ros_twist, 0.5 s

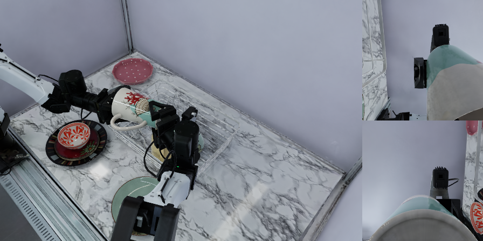R 333 -84 277, 25 97 0, 0 0 -100, 80. L 303 15 234, 34 -94 1, -1 1 100, 41. Camera -30 -529 865, 50 46 -73, 68 -73 0

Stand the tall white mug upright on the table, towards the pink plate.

right_twist: {linear: {x: 0.000, y: 0.000, z: -0.002}, angular: {x: 0.00, y: 0.01, z: -0.01}}
right_gripper: {position: 0.039}
left_twist: {linear: {x: 0.000, y: 0.001, z: 0.001}, angular: {x: -0.01, y: -0.02, z: 0.01}}
left_gripper: {position: 0.000}
